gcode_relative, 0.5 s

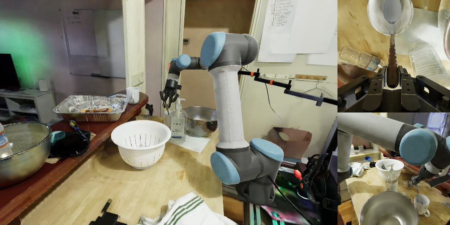R 478 -353 179, 8 50 -86, -99 16 0, 20. Camera 247 613 529, 20 -91 -37, -97 -23 4

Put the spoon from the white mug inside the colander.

G91 G1 X0.6 Y6.6 Z28.9 A0.0 B0.0 C0.0 S0.3
